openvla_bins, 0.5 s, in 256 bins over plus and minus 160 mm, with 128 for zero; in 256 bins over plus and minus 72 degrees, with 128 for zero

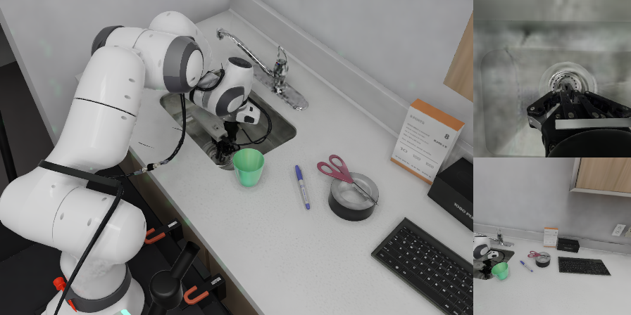R -51 -4 1512, -19 75 63, -61 -59 53, 12. Camera 968, -1 -66 -75

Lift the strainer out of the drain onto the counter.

125 73 61 128 128 128 0
